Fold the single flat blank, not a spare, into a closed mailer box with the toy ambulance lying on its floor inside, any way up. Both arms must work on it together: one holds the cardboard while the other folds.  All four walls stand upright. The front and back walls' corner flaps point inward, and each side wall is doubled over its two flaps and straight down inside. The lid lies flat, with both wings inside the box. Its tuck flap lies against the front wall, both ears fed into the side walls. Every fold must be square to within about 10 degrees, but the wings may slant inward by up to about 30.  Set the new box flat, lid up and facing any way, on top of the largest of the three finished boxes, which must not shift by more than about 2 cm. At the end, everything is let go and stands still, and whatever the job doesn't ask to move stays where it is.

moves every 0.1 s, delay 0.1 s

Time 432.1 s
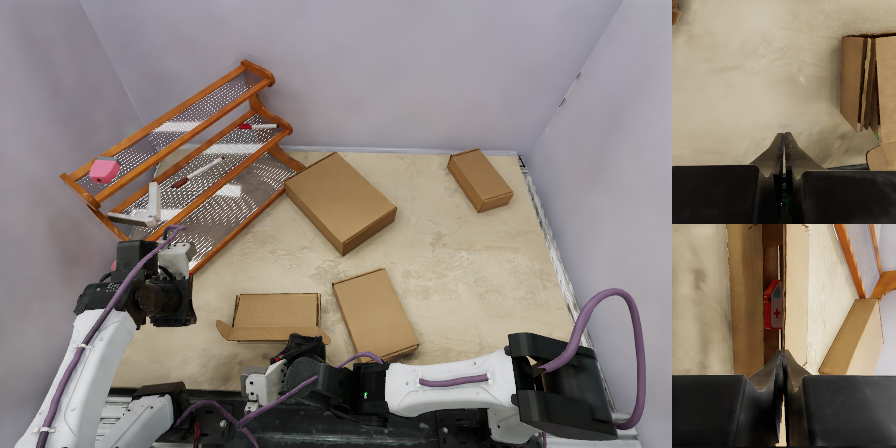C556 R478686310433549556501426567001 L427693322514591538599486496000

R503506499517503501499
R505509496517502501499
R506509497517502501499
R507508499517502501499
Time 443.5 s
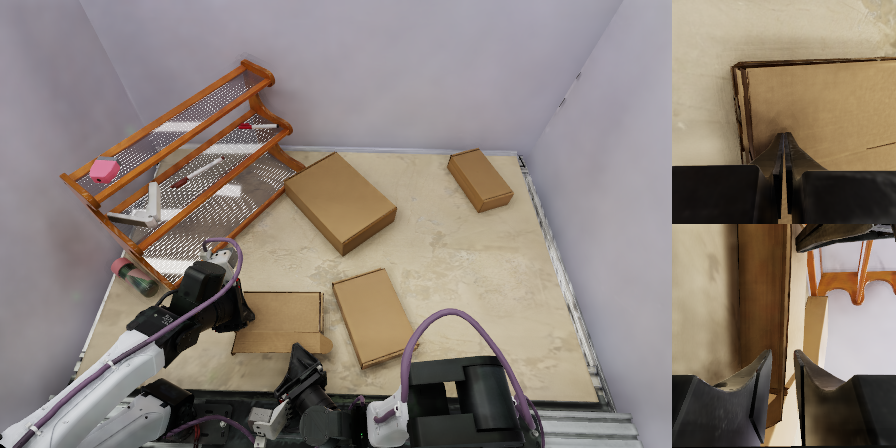C556 R479698306434524572500405532020 L456699326531579554594465499000

R514492481 L499508495497500502500
R515489480501502501500 L499507495497500502500
R515485482501502501500 L499507494497501502500
R513486488499499497500 L499505495
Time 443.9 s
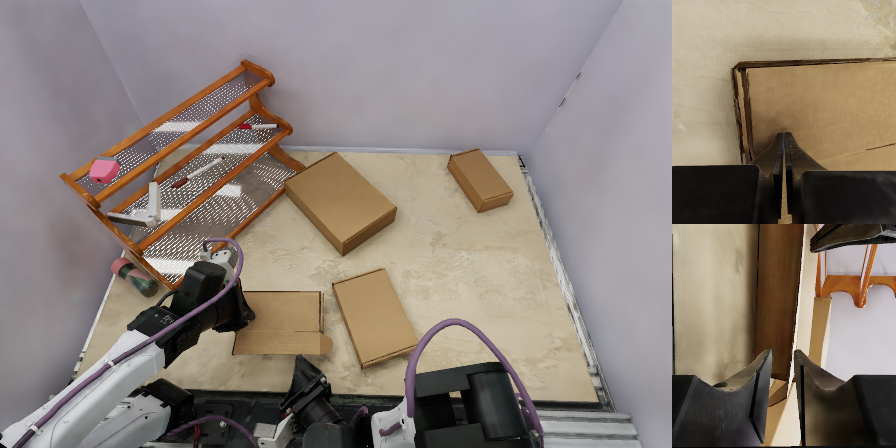C556 R481699299434527570496405532020 L456700326530578554594465499000

R512489493498496493500 L499505495
R513490497496492487496 L499505494
R512493498494487483500 L499505495
R512495498493484479493 L499505495
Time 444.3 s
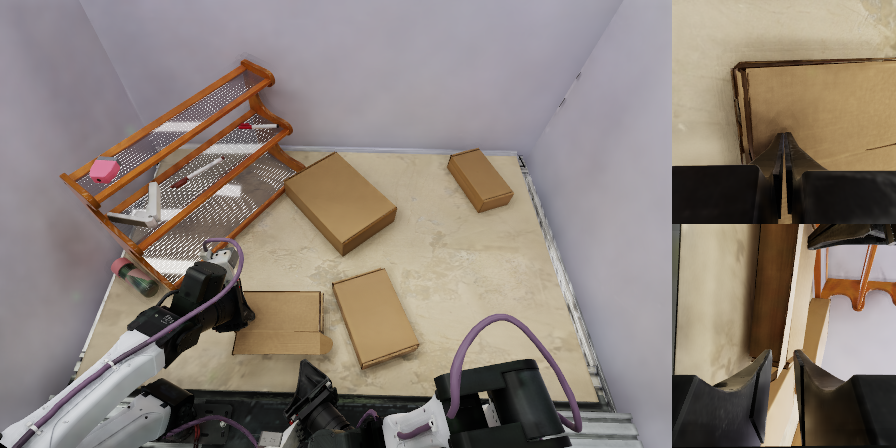C556 R484696297432532566488406533019 L456700326530578554594465499000

R513497500493482477500 L499505495
R514500499493481475494 L499505495
R513500497494479474500 L499505495
R510497495493479475495 L499505495
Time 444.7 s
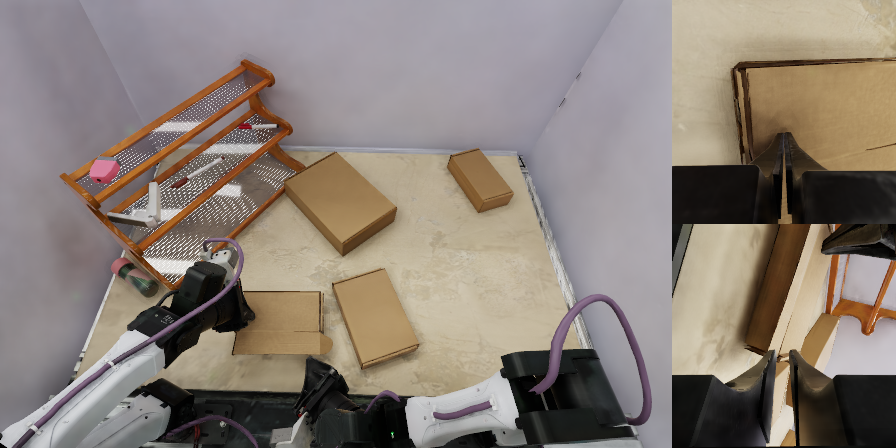C556 R488694298431549553468414538012 L456700326530578554594465499000

R507492494493478477500 L499505495
R506489494493478478500 L499505495
R509489494493478478500 L499505495
R509488494493478479500 L499505495
